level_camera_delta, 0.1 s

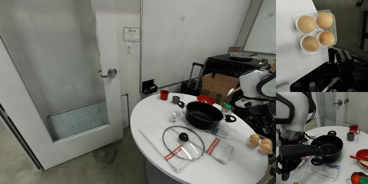R 710 461 439, 36 84 -39, 47 -53 -70, 0. Camera 602, 1 47 88, 100 -2 0

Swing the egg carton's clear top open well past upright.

R530511496497495501499
